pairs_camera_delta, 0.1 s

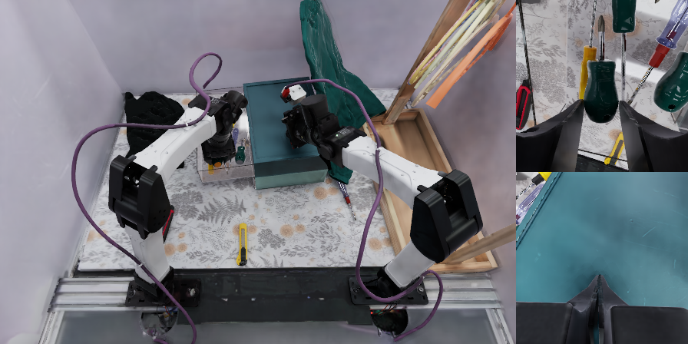R 89 -117 852, -43 -34 84, 85 -48 24, 0. L -123 -40 863, -22 20 95, 95 -17 25, 36. Camera 853, -3 -52 -85

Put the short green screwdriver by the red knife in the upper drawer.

R: position x=+6 y=+24 z=+16 rotation rx=-5.2 ry=+2.1 rz=-1.5 | L: position x=-1 y=-7 z=+11 rotation rx=+3.0 ry=-1.7 rz=+0.2 grip=-36
